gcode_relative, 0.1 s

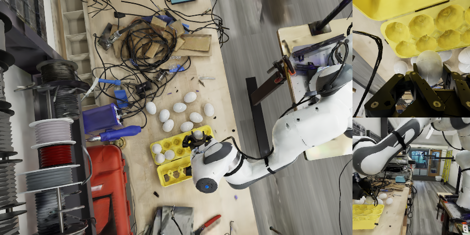R 635 125 95, -9 -56 -83, 99 -17 1, 44. Camera 749 219 1263, -3 -15 -99, -99 17 0

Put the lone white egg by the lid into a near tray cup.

G91 G1 X0.0 Y0.0 Z0.0 A0.0 B0.0 C0.0 S30.4
